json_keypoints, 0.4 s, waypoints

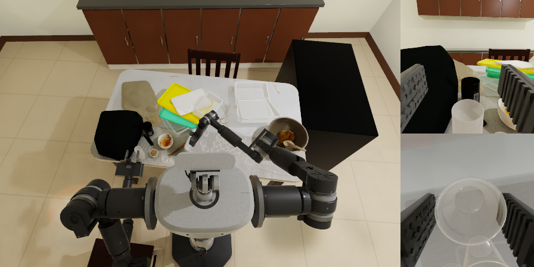R 528 38 39, 11 18 -98, 84 -55 0, 49. L 373 397 200, 99 -7 12, -7 -100 0, 56. Camera -179 15 1399, 49 -1 -87, -2 -100 0
{"right": {"points": [515.0, 16.8, 156.4, 499.5, 56.6, 39.1, 556.8, 19.0, 38.8]}, "left": {"points": [254.5, 405.4, 184.6, 370.7, 359.3, 199.4, 375.8, 435.4, 199.6]}}

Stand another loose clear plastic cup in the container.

{"right": {"points": [514.4, 20.0, 183.8, 499.2, 60.0, 66.5, 556.8, 22.2, 66.4]}, "left": {"points": [254.3, 405.3, 184.6, 370.6, 359.3, 199.2, 375.7, 435.3, 199.4]}}
